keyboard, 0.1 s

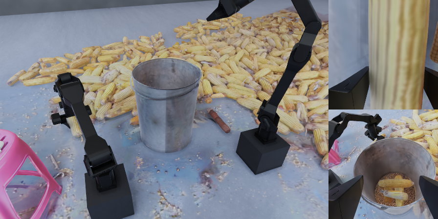R 164 181 819, -78 59 22, 36 13 92, 61. L -475 731 914, -6 100 7, 88 1 48, 48. Camera 761, 0 57 82, 100 1 0

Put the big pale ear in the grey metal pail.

L> r6 x44
